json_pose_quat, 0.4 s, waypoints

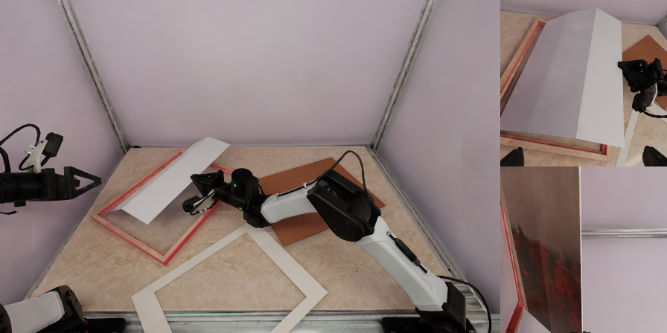R 384 178 141, 49 87 6, -6 -4 100, 2. L 243 400 259, 68 -49 -54, -33 -87 37, 90. Camera -174 3 649, 77 0 -64, 0 -100 -1
{"right": {"position": [0.384, 0.178, 0.141], "rotation": [0.196, 0.164, 0.666, 0.701], "gripper": 0.002}, "left": {"position": [0.243, 0.400, 0.259], "rotation": [0.248, 0.874, -0.073, 0.410], "gripper": 0.090}}

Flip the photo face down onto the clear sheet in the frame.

{"right": {"position": [0.384, 0.172, 0.106], "rotation": [0.199, 0.165, 0.663, 0.703], "gripper": 0.000}, "left": {"rotation": [0.249, 0.874, -0.073, 0.411]}}
